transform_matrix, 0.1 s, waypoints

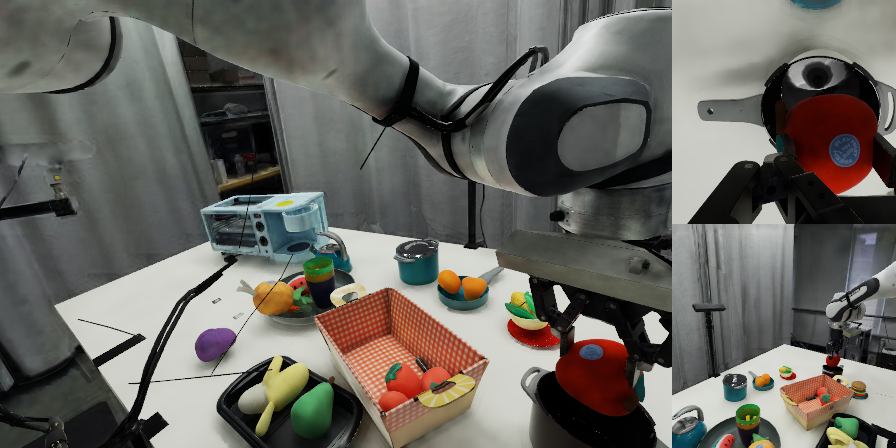R 580 -440 151, 0 -1 -100, 21 98 -1, 57. Camera 186 -465 464, 66 68 -31, 67 -72 -16
matrix: -0.979 0.206 0.005 0.580 0.206 0.979 -0.010 -0.440 -0.006 -0.009 -1.000 0.151; gripper: 0.057

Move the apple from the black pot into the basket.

matrix: -0.979 0.202 -0.004 0.575 0.202 0.979 -0.004 -0.382 0.003 -0.005 -1.000 0.202; gripper: 0.018
